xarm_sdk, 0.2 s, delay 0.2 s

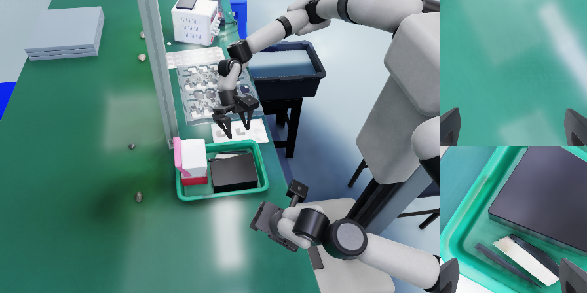R 374 -154 114, -20 54 -82, 86 50 12, 68. L 346 171 109, 8 -32 -94, -81 53 -25, 69. Camera 512 477 834, -8 -62 -78, -99 13 0
right.set_servo_cartesian([374.2, -154.2, 114.2, 172.0, -34.3, 124.6])
right.set_gripper_position(644)
left.set_servo_cartesian([345.8, 171.3, 108.6, -165.4, -12.9, -126.5])
left.set_gripper_position(654)

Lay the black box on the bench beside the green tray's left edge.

right.set_servo_cartesian([392.9, -150.3, 99.9, 177.1, -42.0, 107.7])
right.set_gripper_position(596)
left.set_servo_cartesian([378.5, 83.9, 103.5, -171.7, -31.9, -104.0])
left.set_gripper_position(607)
